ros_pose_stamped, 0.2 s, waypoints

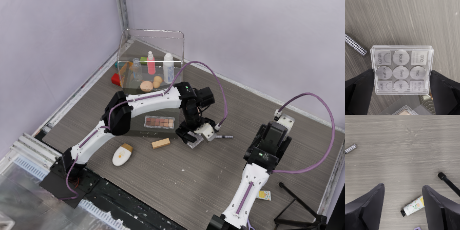R 375 -305 219, 75 -2 -66, -3 -100 0, 50. L 362 -30 68, -15 -41 -90, -96 27 4, 70. Camera -231 -288 1215, 47 28 -84, 51 -86 0
right_pose: {position: {x: 0.3753, y: -0.3047, z: 0.2190}, orientation: {x: 0.911, y: -0.016, z: 0.413, w: 0.005}}
right_gripper: {position: 0.0502}
left_pose: {position: {x: 0.3622, y: -0.0296, z: 0.0677}, orientation: {x: 0.590, y: -0.775, z: 0.120, w: 0.192}}
left_gripper: {position: 0.0702}

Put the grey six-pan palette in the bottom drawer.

right_pose: {position: {x: 0.3879, y: -0.2808, z: 0.1962}, orientation: {x: 0.924, y: -0.099, z: 0.369, w: 0.024}}
right_gripper: {position: 0.0333}
left_pose: {position: {x: 0.3627, y: 0.0095, z: 0.1037}, orientation: {x: 0.623, y: -0.756, z: 0.144, w: 0.141}}
left_gripper: {position: 0.0513}
